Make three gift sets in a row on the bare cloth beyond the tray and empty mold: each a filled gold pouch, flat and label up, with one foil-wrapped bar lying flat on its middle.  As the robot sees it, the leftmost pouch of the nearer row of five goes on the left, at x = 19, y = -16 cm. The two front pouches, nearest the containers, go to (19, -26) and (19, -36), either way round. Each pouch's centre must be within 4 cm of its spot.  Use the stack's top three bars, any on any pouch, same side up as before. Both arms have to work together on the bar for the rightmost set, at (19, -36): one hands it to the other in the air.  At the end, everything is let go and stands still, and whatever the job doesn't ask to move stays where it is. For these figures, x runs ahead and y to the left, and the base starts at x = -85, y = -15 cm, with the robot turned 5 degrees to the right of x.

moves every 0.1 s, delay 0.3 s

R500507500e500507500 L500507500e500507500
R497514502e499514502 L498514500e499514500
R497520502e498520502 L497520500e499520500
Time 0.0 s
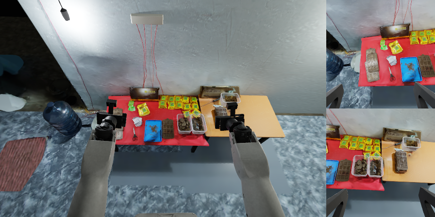C555 R587677361506561579599487503089e580648209 L441677361490561579599516500089e451648209 E500558

R498522501e498523501 L498522500e499523500
R497523501e498523501 L498523500e500523500
R497523501e499523501 L498523500e500523500
R497523501e499523501 L498523500e500523500
R498523501e498523501 L498523500e499523500
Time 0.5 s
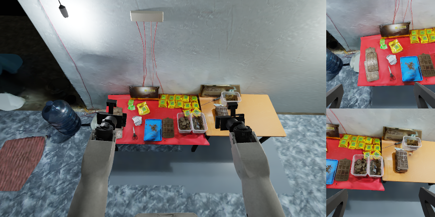C555 R587677361506561579599487503089e580647209 L441677361490561579599516500089e451647209 E500558

R498523501e498523501 L498523500e499523500
R497523501e499523501 L498523500e499523500
R497523501e499524501 L498523500e500523500
R498523501e498524501 L498523500e500523500
R498524502e498524502 L499523500e500523500
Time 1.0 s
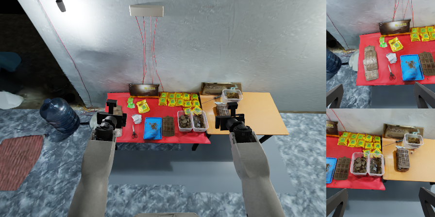C555 R587677361506561579599487503089e580647209 L441677361490561579599516500089e451647209 E500558

R497524502e498523502 L499523500e499523500
R497523501e499523501 L498522501e500523500
R498523501e499523501 L498523500e500523500
R498523501e499524501 L499523500e500523500
R498523501e498524501 L498523500e499523500
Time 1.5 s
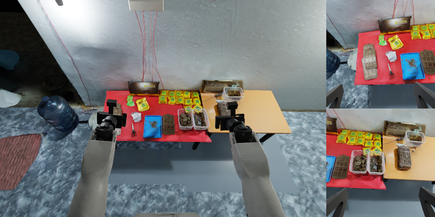C555 R587677361506561579599487503089e580647209 L441677361490561579599516500089e451647209 E500558

R497523501e498524501 L499523500e500523500
R497523501e498523501 L499523500e500523500
R498523501e499523501 L499523500e500523500
R498523501e499523501 L498523500e500523500
R497523501e499523501 L498523500e499523500
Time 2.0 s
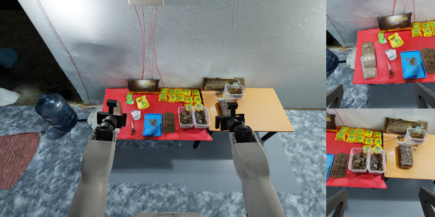C555 R587677361506561579599487503089e580647209 L441677361490561579599516500089e451647209 E500558

R497523501e498524501 L499523500e500523500
R498523502e498524502 L499523501e500523500
R498524501e498524501 L499523500e500523500
R497523501e499523501 L499523500e500523500
R497523501e499523501 L499523500e500523500
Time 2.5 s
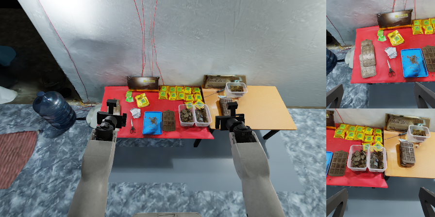C555 R587677361506561579599487503089e580647209 L441677361490561579599516500089e451647209 E500558

R498523501e499523501 L499523500e500523500
R498523501e498524501 L499523500e500523500
R498523501e498523501 L499523500e500523500
R498523501e499523501 L499523500e500523500
R498523501e499523501 L499523500e500523500
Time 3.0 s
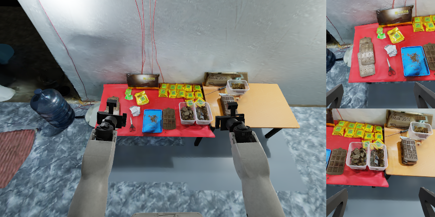C555 R587677361506561579599487503089e580647209 L441677361490561579599516500089e451647209 E500558

R499523501e499524501 L500523501e499523500
R499523501e499524501 L499523501e500523500
R498523501e499523501 L499523500e500523500
R498523501e499523501 L500523500e500523500
R498523501e499523501 L500523500e500523500
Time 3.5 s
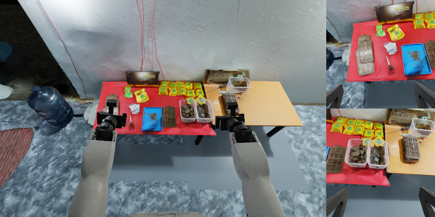C555 R587677361506561579599487503089e580647209 L441677361490561579599516500089e451647209 E500558

R498524501e499524501 L500523500e500523500
R498523501e499524501 L500523500e500523500
R498523501e499523501 L499523500e499523500
R498523501e499523501 L499523500e500523500
R499523500e499523500 L500523500e500523500
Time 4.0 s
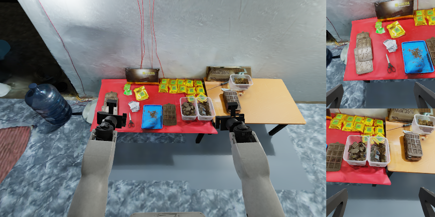C555 R587677361506561579599487503089e580647209 L441677361490561579599516500089e451647209 E500558

R499523500e499524500 L500524500e500523500
R498523501e499524501 L500524500e500523500
R498523501e499524501 L500523500e500523500
R498523501e499523501 L500523500e500523500
R498523501e499523501 L500523500e500523500
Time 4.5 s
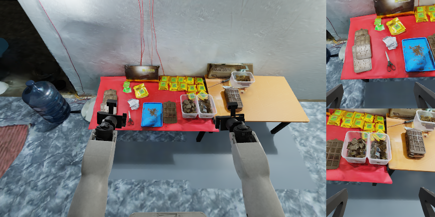C555 R587677361506561579599487503089e580647209 L441677361490561579599516500089e451647209 E500558

R498523501e499523501 L500523500e500523500
R499523501e499523501 L500523500e500523500
R498523501e498523501 L500523500e500523500
R499523500e499523500 L500524500e500523500
R499523500e499524500 L500523500e500523500
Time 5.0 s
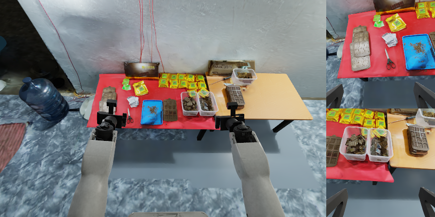C555 R587677361506561579599487503089e580647209 L441677361490561579599516500089e451647209 E500558

R499524500e500524500 L500523500e500524500
R499524501e499524501 L500524500e500523500
R499517501e499517501 L500518500e500517500
R499511501e499511501 L500511500e500511500
R499506500e499507500 L500506500e500507500
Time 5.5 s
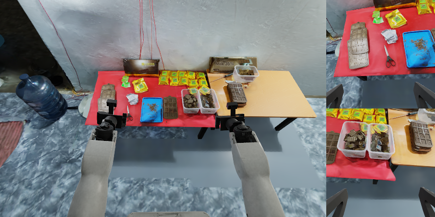C555 R587677361506561579599487503089e580647209 L441677361490561579599516500089e451647209 E500558

R499505500e500506500 L500505500e500506500
R498505501e500507501 L500505500e500507500
R499505501e499508501 L500505500e499508500
R499505501e499508501 L500506500e499507500
R498505500e499506500 L500505500e500506500
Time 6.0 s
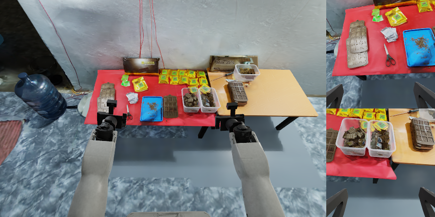C555 R587677361506561579599487503089e580647209 L441677361490561579599516500089e451647209 E500558

R499504500e500506500 L499504500e500506500
R499505500e500507500 L500505500e500507500
R499504501e500508501 L500505500e500508500
R499505501e499507501 L500506500e500507500
R499504501e499506501 L500505500e500506500
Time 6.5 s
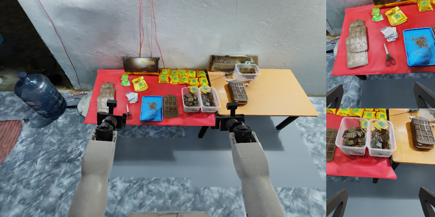C555 R587677361506561579599487503089e580647209 L441677361490561579599516500089e451647209 E500558

R499505500e499506500 L500504500e500506500
R499505500e500506501 L500504500e500506500
R499503501e500506501 L500504500e499506500
R499503501e499505501 L500504500e499505500
R499502501e499503501 L500502500e500503500
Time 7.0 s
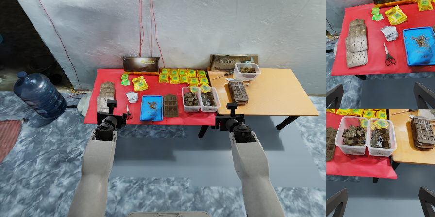C555 R587677361506561579599487503089e580647209 L441677361490561579599516500089e451647209 E500558

R499502500e499502500 Le500502500
Re499502500 Le500502500
hold
R499501501
hold
hold
R500502500
R500502500
R500502500 L500502500
hold
R499502500
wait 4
R500502500 B505499499
R500502500 B510499499
B515499500
B518498500
B519498499
B519498500
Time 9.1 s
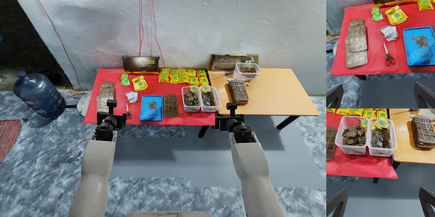C555 R586677361506561579599487503089e580647209 L441677361490561579599516500089e451647209 E500558

B520498500
B520498499
B520497500
L500502500 B520497500
B519497500
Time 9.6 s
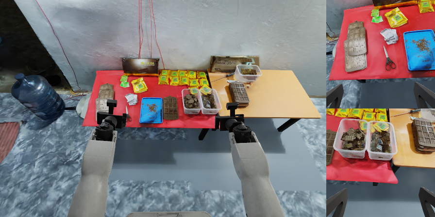C555 R586677361506561579599487503089e580647209 L441677361490561579599516500089e451647209 E500558

B519497499
R500502500 B519498499
B520498499
B520498500
B520497500
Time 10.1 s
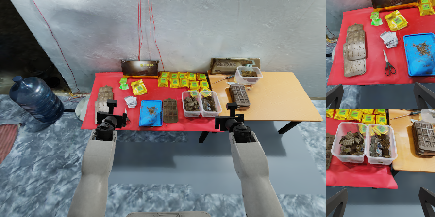C555 R586677361506561579599487503089e580647209 L441677361490561579599516500089e451647209 E500558

B520497500
B519497500
B519498499
B519498500
B520498500
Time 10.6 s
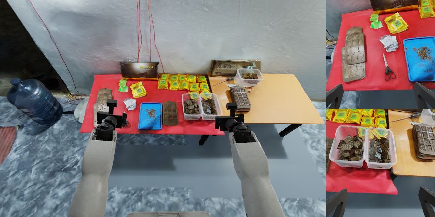C555 R586677361506561579599487503089e580647209 L441677361490561579599516500089e451647209 E500558

B520497499
B520497500
B520497500
B520498500
B520498500
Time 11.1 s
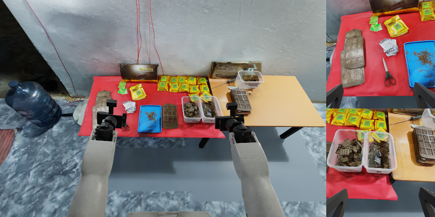C555 R586677361506561579599487503089e580647209 L441677361490561579599516500089e451647209 E500558

B520498499
B520497499
B519497500
B519497500
B519497500
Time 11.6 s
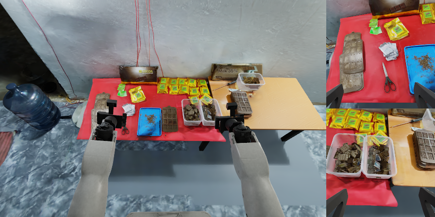C555 R586677361506561579599487503089e580647209 L441677361490561579599516500089e451647209 E500558

B519498500
B520498499
B520498499
B520498500
B520497500
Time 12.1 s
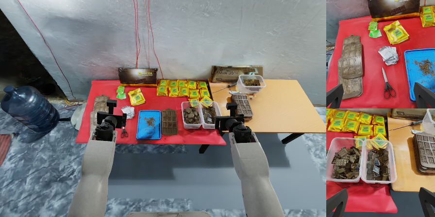C555 R586677361506561579599487503089e580647209 L441677361490561579599516500089e451647209 E500558

B520497500
B519497500
B519497500
B519498500
B520498499
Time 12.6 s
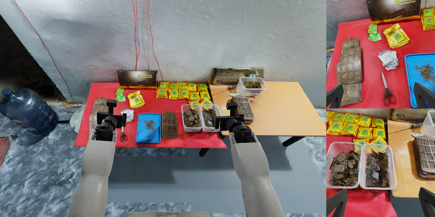C555 R586677361506561579599487503089e580647209 L441677361490561579599516500089e451647209 E500558

B520498499
B520498500
B520497500
B520497500
B520497500
